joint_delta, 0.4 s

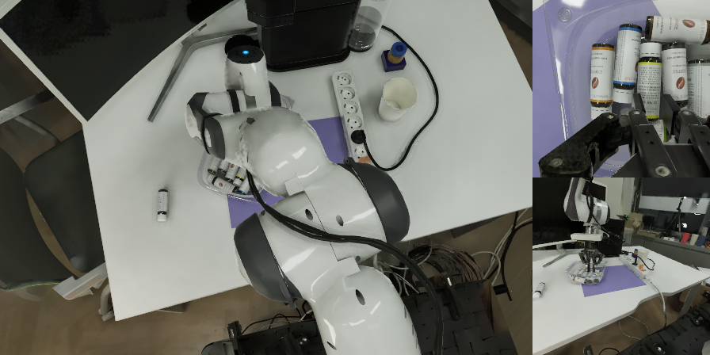R joints 15 43 -6 -101 18 127 33, 566 120 43, -29 10 -95, 59 80 -9, 24. Camera 182 156 1163, 28 -6 -96, -22 -97 0

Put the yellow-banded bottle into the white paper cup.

R497547501534502507494499
